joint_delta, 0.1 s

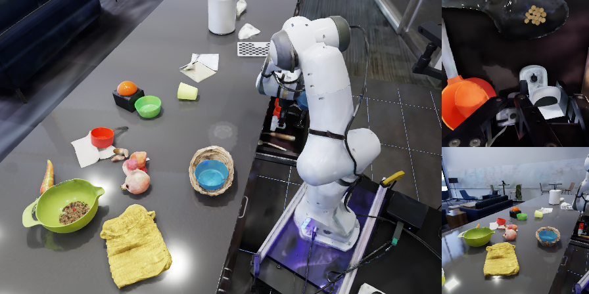R joints -28 33 -21 -127 31 155 -91, 328 -423 -79, 0 0 -100, -28 96 0, 32. Camera -40 652 928, 38 -56 -73, -83 -56 0

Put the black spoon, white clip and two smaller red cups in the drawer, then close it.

R493507507508505498495518
